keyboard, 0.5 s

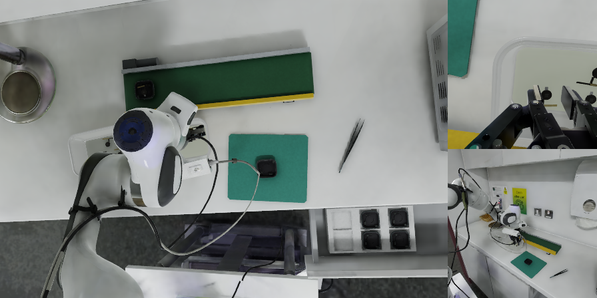R -246 892 18, 0 100 -1, -97 0 -23, 30. Camera 917, -17 99 -1, 99 17 0

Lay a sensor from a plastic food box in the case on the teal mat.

> x1
